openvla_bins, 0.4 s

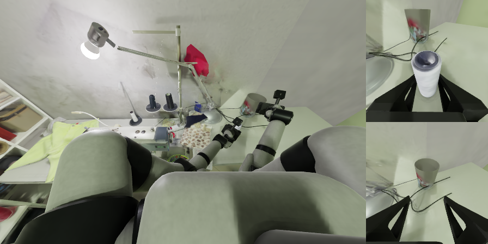R 520 -90 646, 34 -31 89, 93 26 -26, 75. L 365 53 713, 72 -18 67, 64 56 -53, 45. Base. Camera 695, 0 -70 -72

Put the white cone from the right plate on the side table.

138 129 128 129 129 130 213 129 134 134 128 128 128 0 128 128 128
